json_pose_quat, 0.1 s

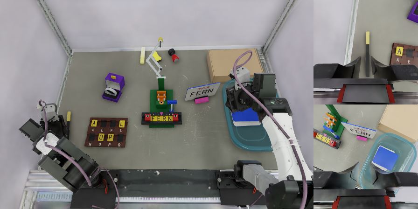R 272 -265 200, 64 31 -71, 44 -90 0, 39. L 222 487 62, 77 13 -63, 15 -99 -3, 35. Camera -167 8 959, 49 4 -87, 1 -100 -4
{"right": {"position": [0.272, -0.265, 0.200], "rotation": [0.086, -0.900, -0.207, -0.374], "gripper": 0.039}, "left": {"position": [0.222, 0.487, 0.062], "rotation": [0.044, -0.901, -0.062, -0.428], "gripper": 0.035}}

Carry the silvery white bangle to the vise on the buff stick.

{"right": {"rotation": [0.086, -0.900, -0.207, -0.375], "gripper": 0.040}, "left": {"position": [0.222, 0.483, 0.055], "rotation": [0.028, -0.903, -0.061, -0.424], "gripper": 0.036}}
